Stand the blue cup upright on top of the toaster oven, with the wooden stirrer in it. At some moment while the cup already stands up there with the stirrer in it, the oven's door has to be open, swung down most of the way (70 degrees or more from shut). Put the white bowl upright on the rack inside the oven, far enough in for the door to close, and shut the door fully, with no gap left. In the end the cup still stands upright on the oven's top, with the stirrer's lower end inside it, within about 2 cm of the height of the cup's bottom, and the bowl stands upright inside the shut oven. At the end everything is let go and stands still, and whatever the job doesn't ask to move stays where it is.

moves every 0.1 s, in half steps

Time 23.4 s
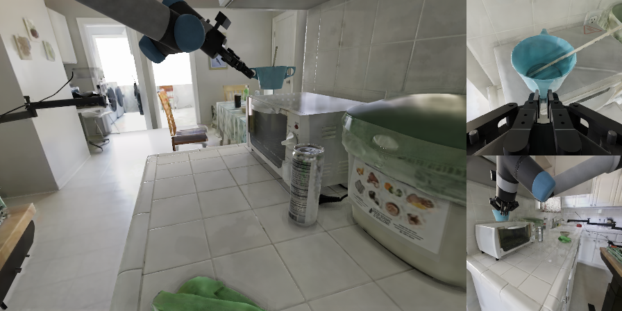C522 R514507436576564491488500401008

R528516508
R526518508
R521520507
R520522505
R518524504
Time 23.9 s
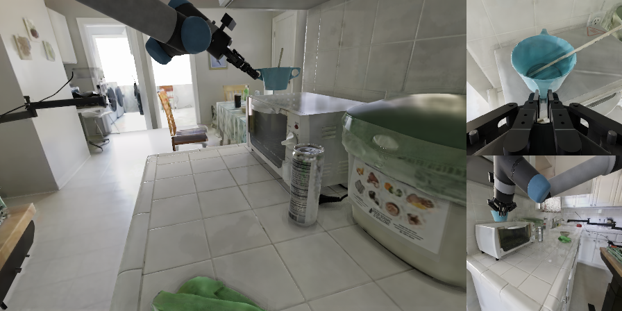C522 R517508437576564491488500401008

R516524504
R516522504
R513520504
R510520504
R506520503
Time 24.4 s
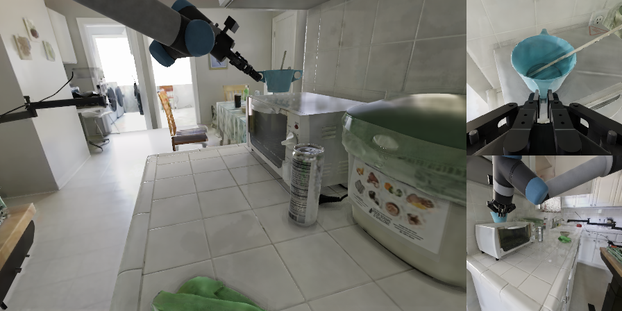C522 R519510437576564491488500401008

R506520503
R504520501
R504520501
R504520501
R503520500
